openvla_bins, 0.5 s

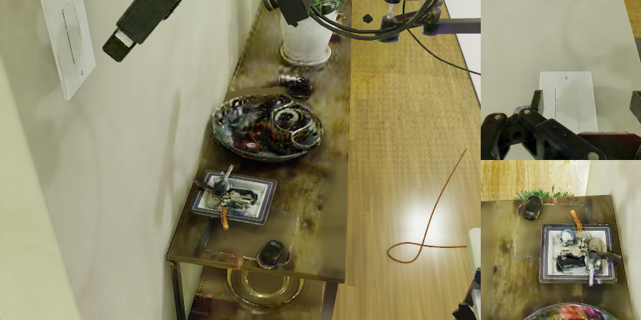R -114 -126 541, -65 52 55, -17 61 -77, 88. Camera 803, 0 -78 -62

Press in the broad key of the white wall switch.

128 128 128 128 128 128 255
